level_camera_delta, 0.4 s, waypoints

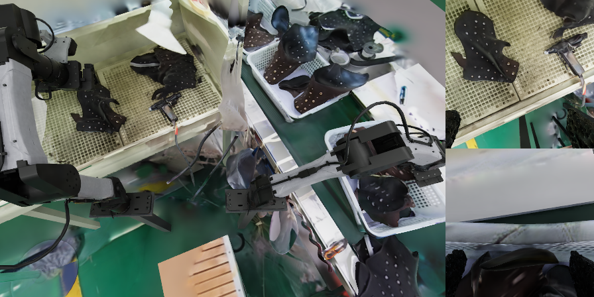R 685 775 286, 52 84 16, 23 5 -97, 94. L -398 512 433, -2 90 44, 100 0 5, 94. Camera 880, 0 91 42, 100 0 0

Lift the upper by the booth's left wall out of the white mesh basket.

R498520502499500506500
